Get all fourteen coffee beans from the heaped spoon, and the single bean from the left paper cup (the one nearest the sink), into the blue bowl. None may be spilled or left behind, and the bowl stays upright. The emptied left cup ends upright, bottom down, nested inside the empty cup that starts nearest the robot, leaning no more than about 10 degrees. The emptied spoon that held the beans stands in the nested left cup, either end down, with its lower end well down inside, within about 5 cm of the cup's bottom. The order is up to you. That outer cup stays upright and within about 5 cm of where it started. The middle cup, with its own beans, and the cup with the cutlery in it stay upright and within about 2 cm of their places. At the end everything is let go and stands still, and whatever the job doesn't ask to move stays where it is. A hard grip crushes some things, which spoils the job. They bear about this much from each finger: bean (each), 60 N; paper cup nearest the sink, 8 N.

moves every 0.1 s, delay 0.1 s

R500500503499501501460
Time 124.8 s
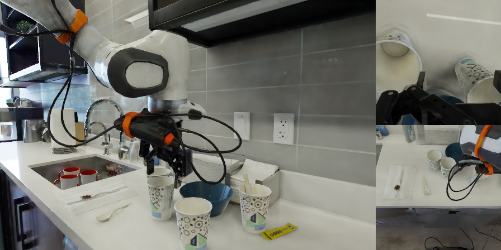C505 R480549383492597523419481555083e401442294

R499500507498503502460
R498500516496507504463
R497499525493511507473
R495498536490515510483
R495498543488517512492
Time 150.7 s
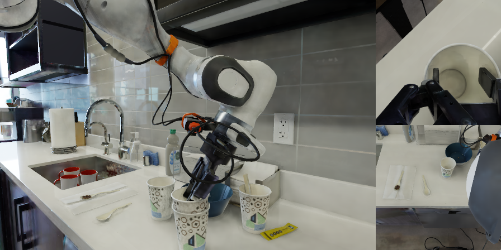C505 R494557371450587498495500600052e427452327

R507505499
R505502500
R504502500
R504502501
R503502500
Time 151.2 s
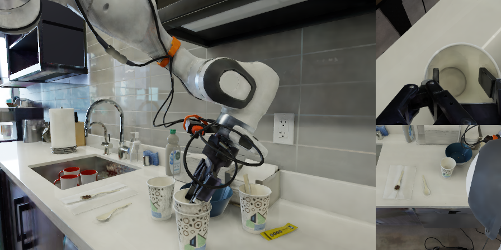C505 R496558370451587498495499600051e428452327

R503501500
R502501499
hold
hold
hold
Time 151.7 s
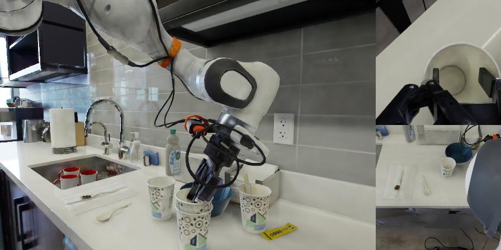C505 R496558371451587498494499600052e428453328

R499501499500500501476
R499501499500500501476
R499501499500500501479
R498498501500500500489
R498496502
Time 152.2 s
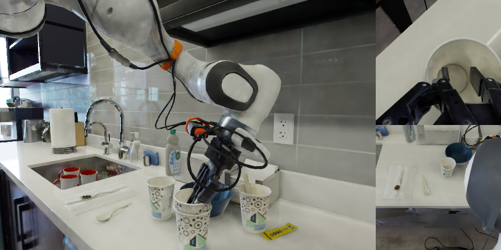C505 R497559370451587497494500600027e428453329

R498495502
R498495501
R498496501
R497496500
R497497500
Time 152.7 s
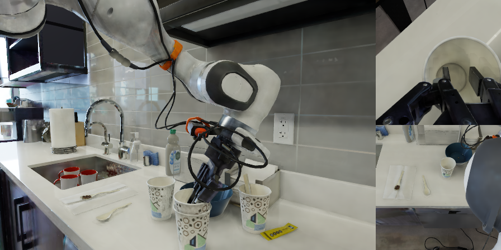C505 R497559371451587497494500600027e428453329

R497497500
R497497500
R497497500
R497498499
R496499499
R496500499
R496501499
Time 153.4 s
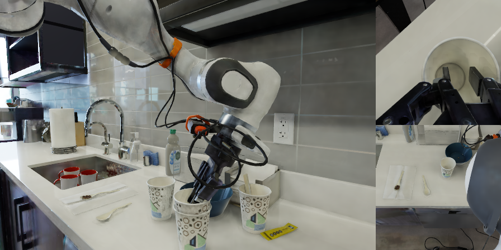C505 R497558371451587498494499600027e428453328

R497501499
R498501498
hold
hold
hold
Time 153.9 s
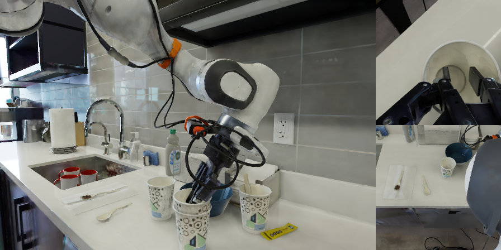C505 R496558371451587498494500600027e428453328

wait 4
R501496499
R501492499
R499480502
R496470505500499500500
R485463517500496498500
R476459529501493497500
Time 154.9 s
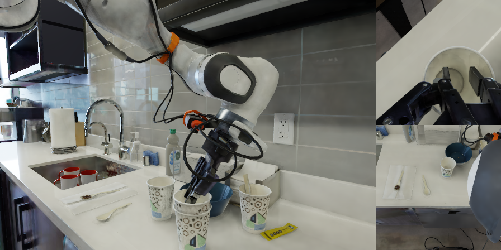C505 R494552372450587498494499600027e426451325

R470466535500492496500
R468474536500492496500
R470482533500492497500
R472488530500493497500
R472493529500493497500
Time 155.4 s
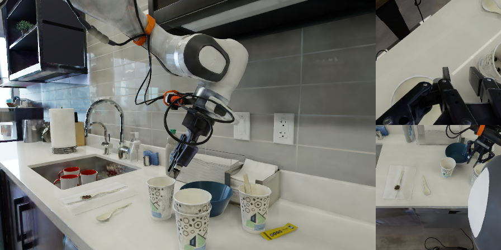C505 R482542385454589495485498599027e420448321

R472495529500493497500
R471497531500493496500
R471498532501493496500
R472503533501493495500
R473508533502493495500
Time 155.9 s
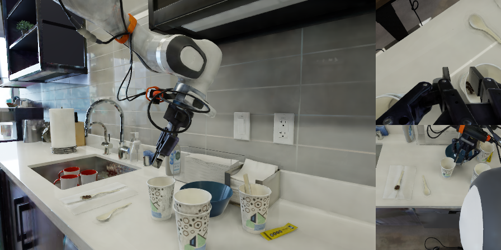C505 R470539396457590491476498597027e417447322

R474512533502493495500
R475515533502493495500
R475518533502493495500
R476522534501493495500
R476525534501493495500
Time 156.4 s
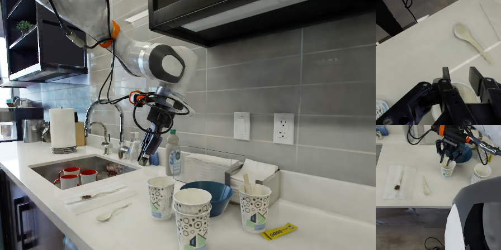C505 R458542408461591489467497594027e414447324

R477528535501493495500
R478530536501493496500
R478530537501493496500
R478530538501494496500
R478530539501494496500
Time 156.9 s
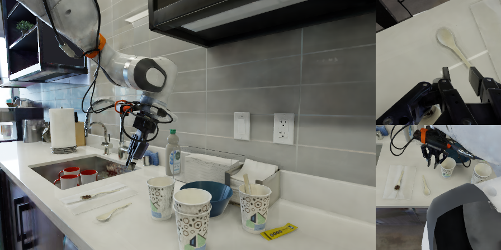C505 R447549418466593487458498591027e412449329

R478529540501494496500
R478528541501494497500
R479527542501494497500
R479527543501494497500
R478527544501494497500
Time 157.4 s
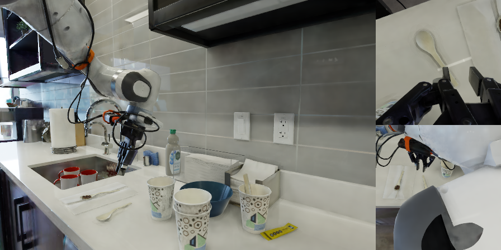C505 R436557428471594485451499587027e409452335

R477528544501494497500
R477529545501494497500
R477530545502494497500
R478529544502494497500
R481528540501494498500
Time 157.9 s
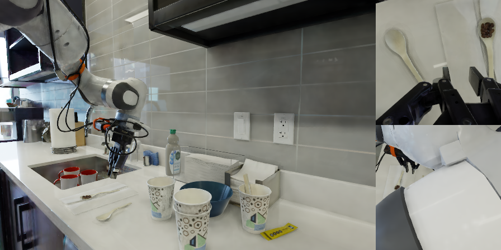C505 R425564440476596484444499583027e407456343

R485525536501495498500
R489522532501496498500
R492520528501497498500
R494518525
R498515520
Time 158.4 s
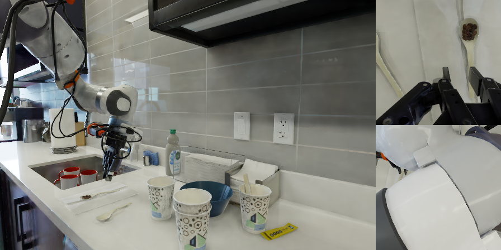C505 R419568447478596484440500580027e405460349

R499515519
R499515518500498499500
R498515518
R497516518
R497516517500498499500
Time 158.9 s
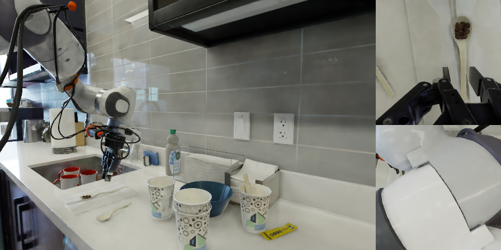C505 R417570450479596484439500579027e404462352

R498515515
R500513513
R502512511
R503511510
R503511510
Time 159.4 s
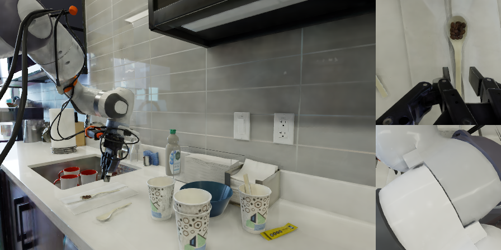C505 R416570451479596484438500579027e404463353

R503512510
R503511509
R503509507
R502505505
R501501502
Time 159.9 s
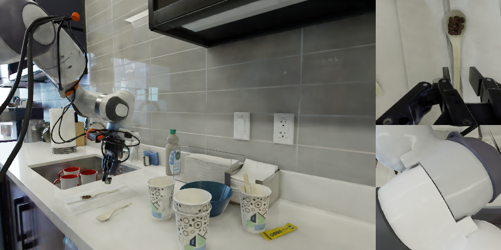C505 R417574454480597483438501578027e404465355

R501498500
R501496499
R500497498
R499497497
R499498497
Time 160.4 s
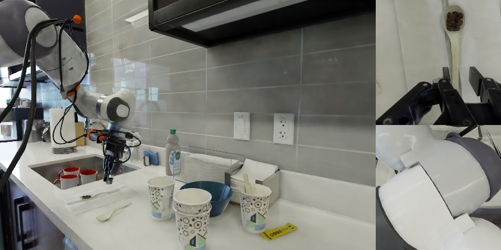C505 R417574455480597484438500579027e404466356

R498498496
R499498496
R499498496
R499498496
R499498496
R499499496
R500500496
R500500497
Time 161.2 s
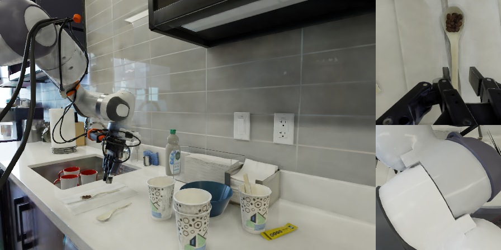C505 R417573454480597484438500578027e404465356

R500501498
hold
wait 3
R499507502500499500500
R498514502500498500500
R499514502
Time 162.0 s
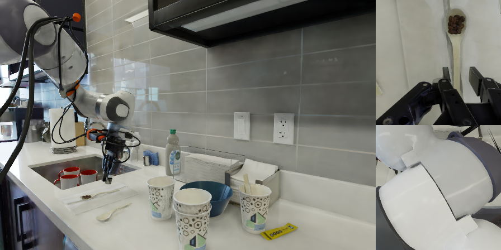C505 R416574453479596483437500578027e404465356

R500518504
R501520506
R502521507
R502521507
R502519507501499499500
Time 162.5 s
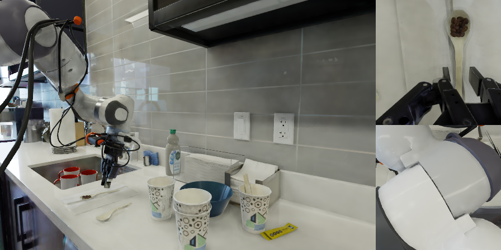C505 R416578452480596482436501577027e404466356

R502518507
R501517507
R502517507
R502514507
R502512507
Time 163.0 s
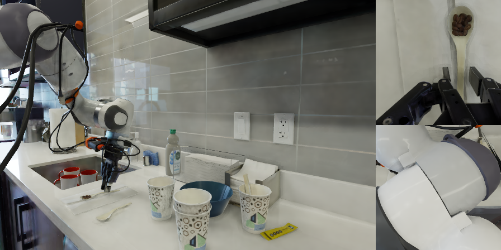C505 R416582452480596482436501577027e404467357

R502509507
R502508507
R502508507
R502508507
R502507507
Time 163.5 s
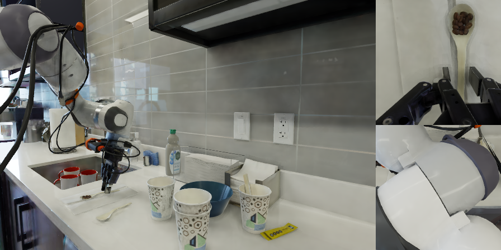C505 R416583453481597483436501577027e404467358

R501505506
R500502505
R500500505
R500498504
R499499502
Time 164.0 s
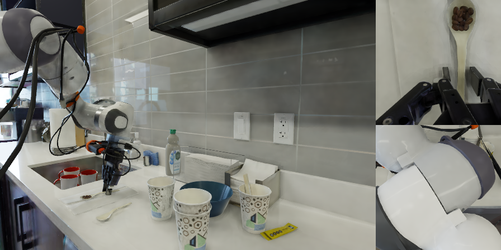C505 R417584454481597483436501577027e404468359

hold
R498499499
R498499499
R498499499
R499499498
R499499498
